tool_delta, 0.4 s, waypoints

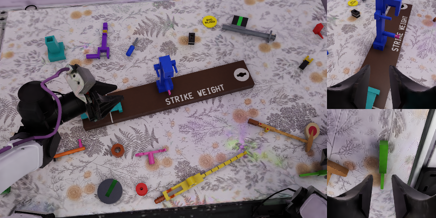R 417 768 185, 24 97 4, 15 1 -99, 31. L -127 668 357, 83 11 55, 55 -1 -83, 28. Camera 813, -1 91 42, 100 1 0

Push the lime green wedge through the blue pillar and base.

R503502520499502504499 L500500500500500500501
